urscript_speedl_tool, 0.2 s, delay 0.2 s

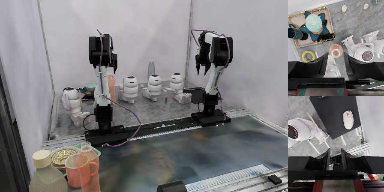R 380 370 1367, 4 91 40, 99 1 -10, 39. L -225 361 1364, -5 73 68, 100 0 8, 57. Camera 584, 0 37 93, 100 0 0

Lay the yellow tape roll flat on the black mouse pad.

speedl(in_tool([0.000, 0.000, 0.000, 0.00, 0.00, 0.00]), a=5) # right
rq_move(137) # right
speedl(in_tool([-0.087, -0.208, 0.030, 0.24, -0.15, -0.18]), a=5) # left
rq_move(102) # left
